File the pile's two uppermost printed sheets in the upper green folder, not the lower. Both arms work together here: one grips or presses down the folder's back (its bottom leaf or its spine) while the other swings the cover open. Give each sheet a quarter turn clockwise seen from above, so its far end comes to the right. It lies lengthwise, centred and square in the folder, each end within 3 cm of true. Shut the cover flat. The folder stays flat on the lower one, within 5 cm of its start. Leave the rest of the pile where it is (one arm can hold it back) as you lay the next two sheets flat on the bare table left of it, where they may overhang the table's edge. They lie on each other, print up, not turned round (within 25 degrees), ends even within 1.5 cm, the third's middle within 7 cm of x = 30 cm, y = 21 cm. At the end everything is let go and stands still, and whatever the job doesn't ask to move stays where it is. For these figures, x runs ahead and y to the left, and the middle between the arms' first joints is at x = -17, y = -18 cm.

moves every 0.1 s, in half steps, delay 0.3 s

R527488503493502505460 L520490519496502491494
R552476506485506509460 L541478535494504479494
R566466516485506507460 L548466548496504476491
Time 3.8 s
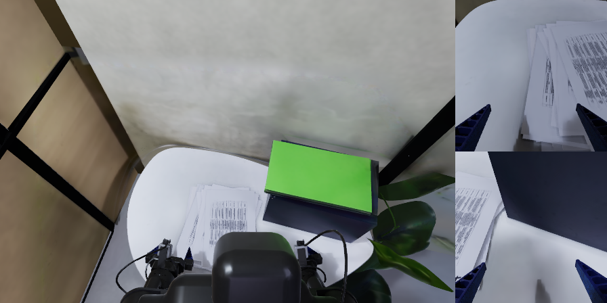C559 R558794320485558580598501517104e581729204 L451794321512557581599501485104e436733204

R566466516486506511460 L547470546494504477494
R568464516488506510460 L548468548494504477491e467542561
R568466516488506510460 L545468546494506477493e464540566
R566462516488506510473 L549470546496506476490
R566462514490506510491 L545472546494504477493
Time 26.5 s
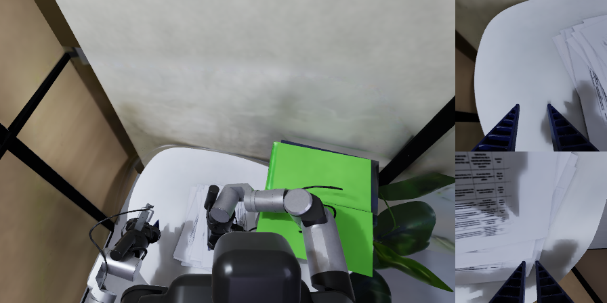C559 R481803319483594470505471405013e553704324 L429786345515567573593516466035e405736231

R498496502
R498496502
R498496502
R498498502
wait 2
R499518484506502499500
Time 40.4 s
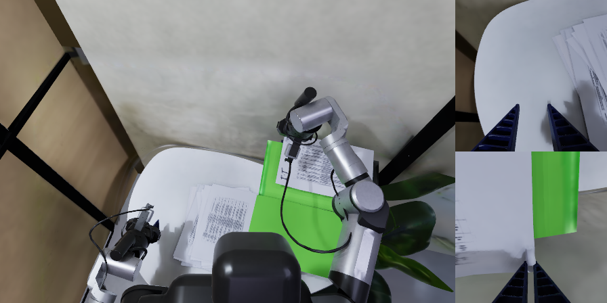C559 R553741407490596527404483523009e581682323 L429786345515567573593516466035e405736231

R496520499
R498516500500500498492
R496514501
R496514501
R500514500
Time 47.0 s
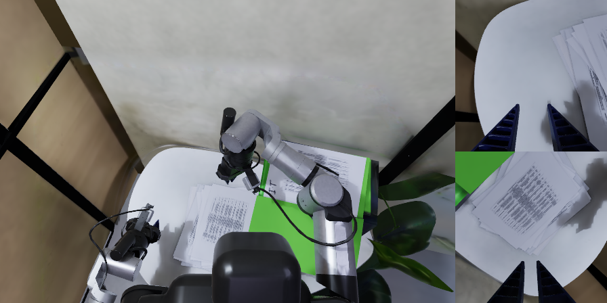C559 R498742359493598483422484440016e555680325 L429786345515567573593516466035e405736231

R450510452493476497500
R452516452494474499500e448492485
R455524454496476499500e459494485
R460530463502478498500
R460536459500478500500
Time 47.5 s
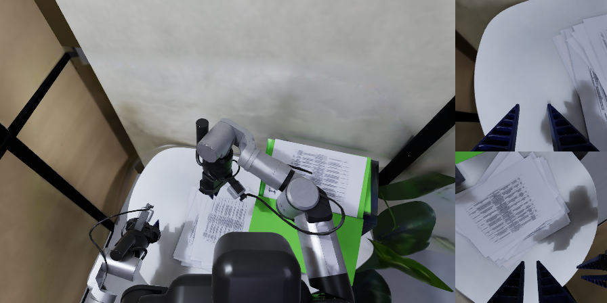C559 R485745345498597474437479425016e542681323 L429786345515567573593516466035e405736231

R464542460500480502500
R471552463501482504500
R475558466503484506500
R482562469503486507500
R486566470503488507500
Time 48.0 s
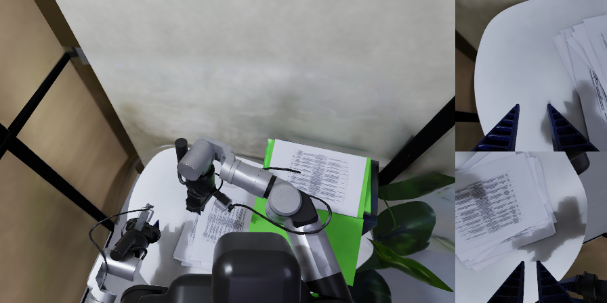C559 R475755336502597476452480415016e535684321 L429786345515567573593516466035e405736231

R492568479506492509500e524522510
R494568481506492511500e528522509
R501570485506492511500
R501570484506494511500
R501570484506496511500
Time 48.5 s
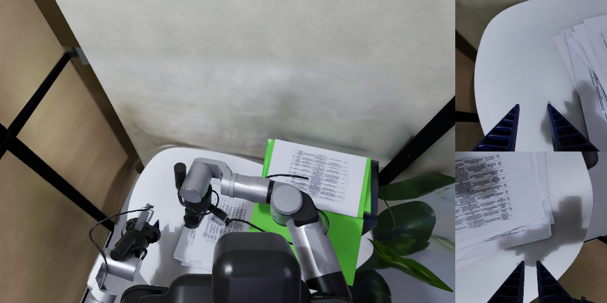C559 R471772331495598481462481410016e540692323 L429786345515567573593516466035e405736231

R501570484506496511500
R501564485506496509500
R501554485503496507500
R500542490503496507500
R503524493
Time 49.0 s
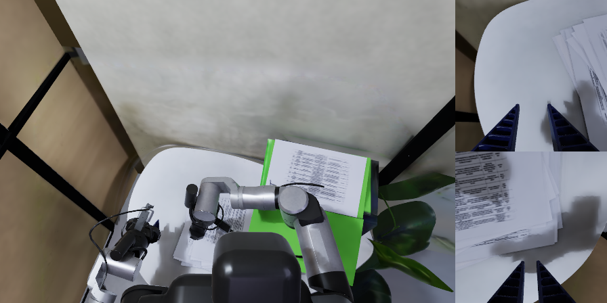C559 R471790328486598487467483407016e546700324 L429786345515567573593516466035e405736231

R501518494
R499520496501500504500
R499522496e509522496
R501518496502498502500
R497512496503498504500
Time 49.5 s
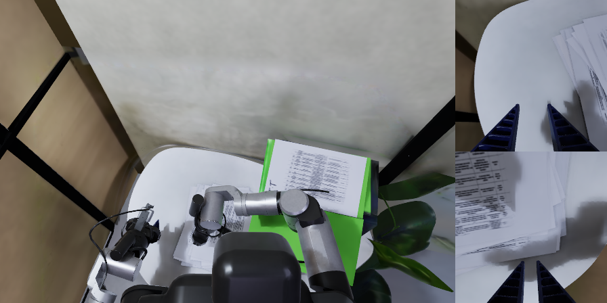C559 R470798326482598489470484406016e548705323 L429786345515567573593516466035e405736231

R497510494
R501512496
R502512498
R500512498500500502500
R500508498
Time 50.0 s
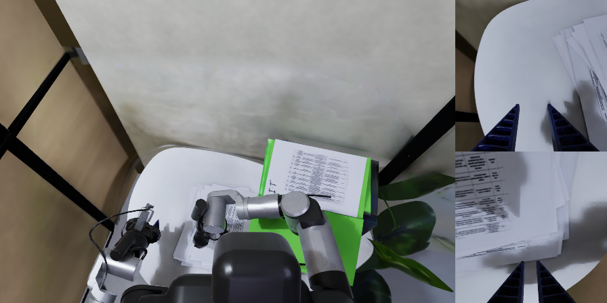C559 R471801326480598490471485406016e550708323 L429786345515567573593516466035e405736231

hold
hold
hold
hold
R497524482502496500500
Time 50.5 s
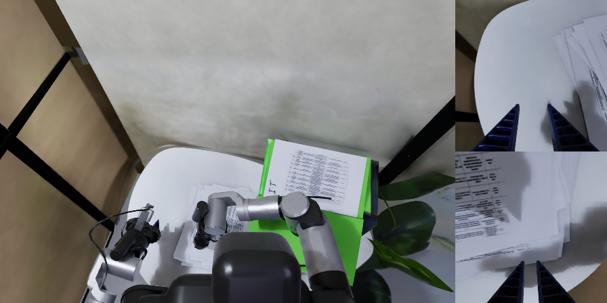C559 R471803325479597491471485406016e549710322 L429786345515567573593516466035e405736231

R495546464504492499500
R495558450502490498500
R495556454502492498500
R498552468502494500500
R500548478e494540481
R500532490e497532484
R499516492
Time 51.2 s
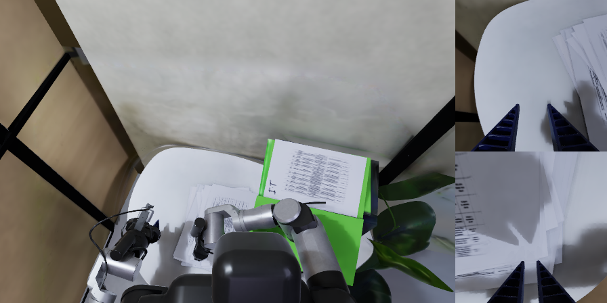C559 R469816316480598492477488403016e546716319 L429786345515567573593516466035e405736231

R498508500
R498508500
R498506500500500500484
R498504500500500500484
R500504502500500500491
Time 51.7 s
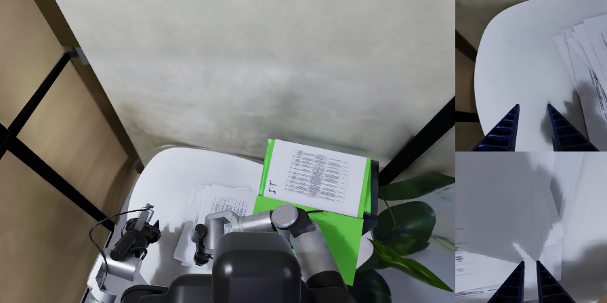C559 R469821315481598492478488403015e546720317 L429786345515567573593516466035e405736231

R502502502500500500492
R502502502502500500492
R494458513507500497492
R487412527515500495492
R477384537520498498492e496444521
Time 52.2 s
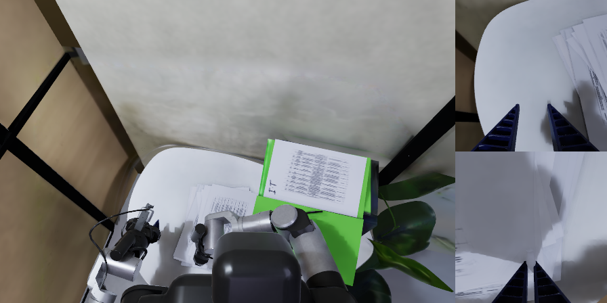C559 R469821315480598492478488403009e545719318 L429786345515567573593516466035e405736231

R478386533520496498492e495450515
R480388532518498499492
R480386534520498496492
R490432522512498498492
R493476507
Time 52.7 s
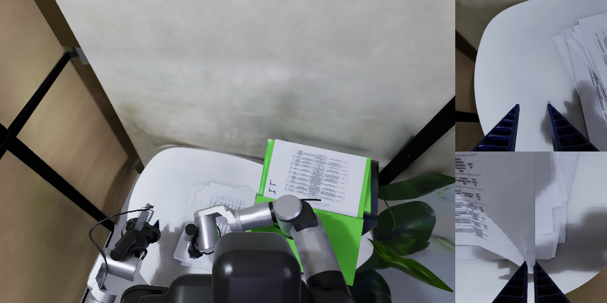C559 R465793323485598508477505403009e544708322 L429786345515567573593516466035e405736231

hold
hold
hold
R498472509506500499492
R497444519510500498492
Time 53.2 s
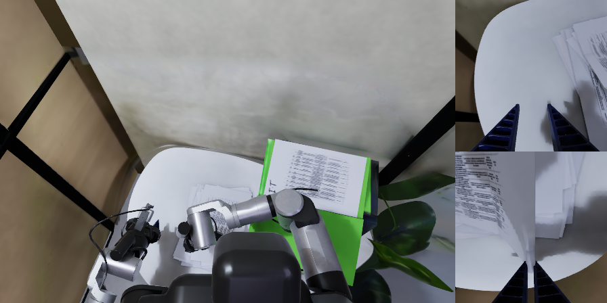C559 R464788325485598512478508403009e543701323 L429786345515567573593516466035e405736231

R495428525514498497492
R499430527514498497492
R499430525514498499492
R501430526514500499492
R503430526514498497492
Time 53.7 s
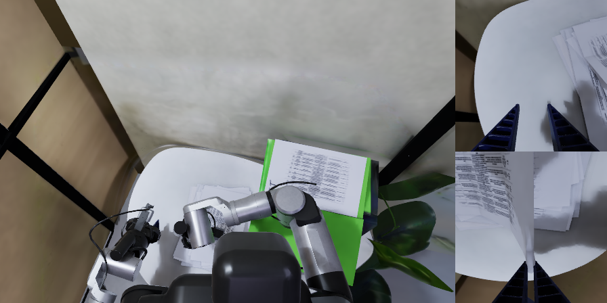C559 R464776329487597519479516404009e542694323 L429786345515567573593516466035e405736231

R505430528514498497492
R506432529514498497492
R506432529514498497492
R505432528514498497492 L526492489508510500500
R505430528514498499492 L550486476519520503500
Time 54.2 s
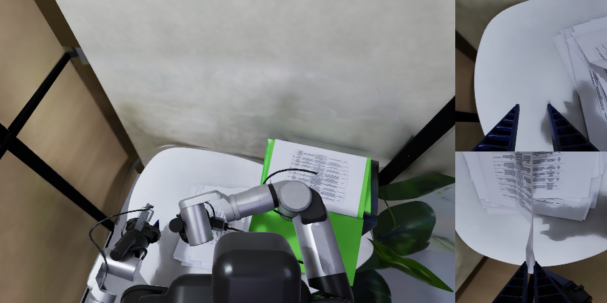C559 R466759336489595531481528406009e542683323 L429786345515567573593516466035e405735229

R506432529514498499492 L563486468521524502500
R506432529514498497492e501482496 L565486467519524503500
R504432530514500497492e499486496 L565484469519524503505
R504434532514500499492 L565482469521524502505
R505434536516498499492 L563484468521524504505
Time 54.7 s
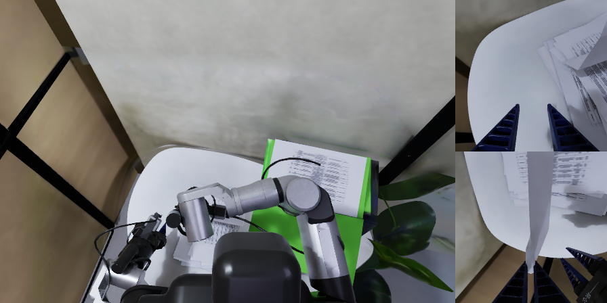C559 R468742344491590542484540410009e544674322 L440782340526556578586524454035e407731223

R507434537516498497492 L563484468519524504500
R505436538516500497492 L566484471519524503500
R506436540516500499492 L568482473521526502500
R506436542516498499492e504490497 L567486475521526502500
R508436543516498499492e504494497 L565488477519526504500
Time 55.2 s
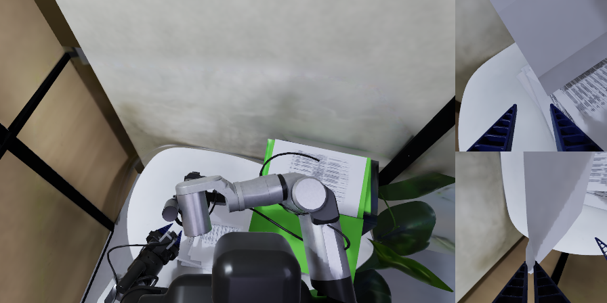C559 R469726352492584553486552416009e544669321 L457777333542542580573537442042e405725218

R506444542516500499492 L566484481521526504505
R508442543516500497492 L566482483521526502505
R509442545518500497492 L566484485521526504505
R507442549518500499492 L567484487523526504500
R507444548516498499492e502500500 L570484491523526504500
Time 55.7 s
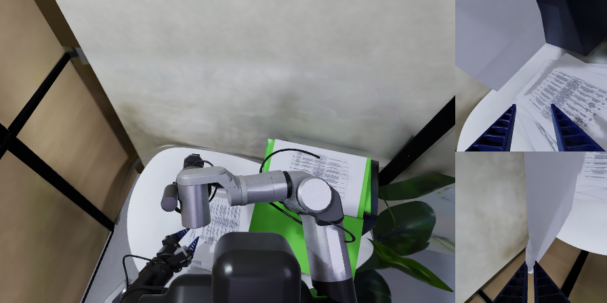C559 R471711363492576564489564424009e545665320 L474772327560528575557551436046e400724224

R507442548518498499492e500504502 L570484493521526504500
R507450546516500499492 L568480495521528504505
R507448546516500499492 L568482495523528504505
R505464528510500498492 L540490498515516501500
R504470524508500499492e498508502 L534492498511514502500
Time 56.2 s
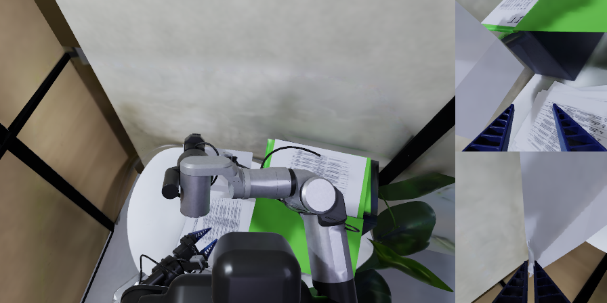C559 R473697375493565576491575435009e546663319 L492767325576516563539566436050e397728235

R503466528510498498492e499512504 L540490496515516503500
R505472528508500500492 L540488498515516503500
R503484516 L524494499508510500500
R503484514504500501492 L520496500506508501500
R503480516506500501492 L520498498506508501500
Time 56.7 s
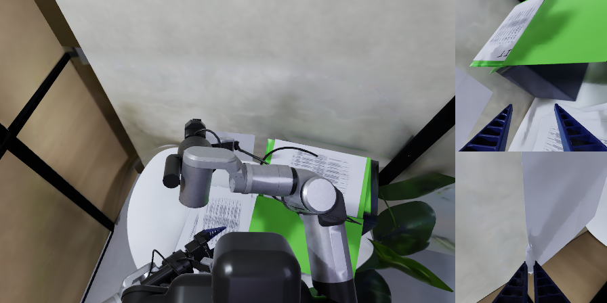C559 R474688383493557582493581442009e546663319 L504764324585510552527576441052e396731247

R503480516506500499492e497510505 L520496500506508501500
R502484512e495514505 L518496499506506501500
R501492508502500502492 L514496499506506501500
R502492510 L512498500504504501500
R501494508 L510498500504504501500
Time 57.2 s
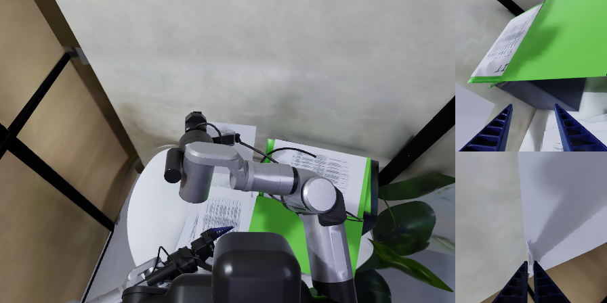C559 R474684386493554584494584445009e546663319 L508763324588508547523579443052e396733253

R502492510502500500492 L512498498504504501500
R501490508 L512498500504504501500
R501490506504500499492 L508498500
R501494504
Re498508502
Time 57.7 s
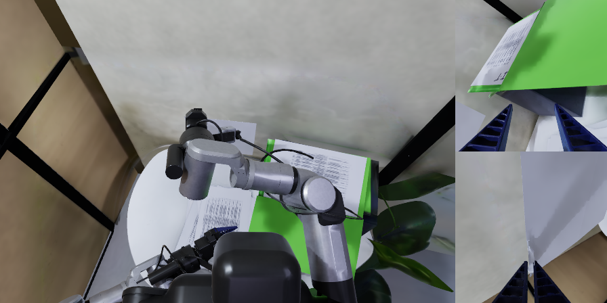C559 R475682388493553585494584447009e545664319 L511762324590507544521581446052e396733255

Re498508502
hold
hold
hold
hold
